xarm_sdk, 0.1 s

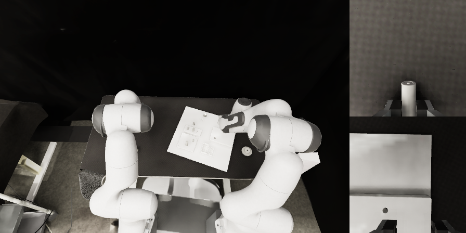R 528 -275 74, -1 -2 -100, -25 -97 2, 36. L 547 350 16, 0 0 -100, 81 -59 0, 14. Camera -145 49 1152, 57 4 -82, 7 -100 1
right.set_servo_cartesian([528.4, -275.4, 74.4, 178.9, 0.3, -14.4])
right.set_gripper_position(389)
left.set_servo_cartesian([546.9, 350.0, 16.0, 180.0, 0.1, 54.0])
left.set_gripper_position(149)

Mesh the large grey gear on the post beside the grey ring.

right.set_servo_cartesian([488.8, -301.3, 79.6, 180.0, 0.1, -14.9])
right.set_gripper_position(395)
left.set_servo_cartesian([546.8, 349.7, 16.1, 179.9, 0.1, 54.0])
left.set_gripper_position(0)
